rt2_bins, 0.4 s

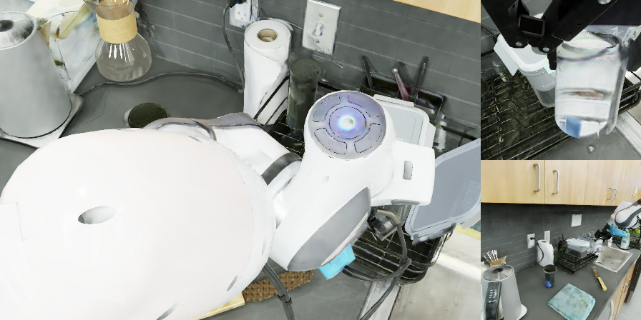R 485 -363 232, 46 -2 -89, -49 -84 -23, 72. Camera -51 -419 918, 60 27 -76, 41 -91 0

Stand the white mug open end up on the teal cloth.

0 111 162 123 157 137 123 167
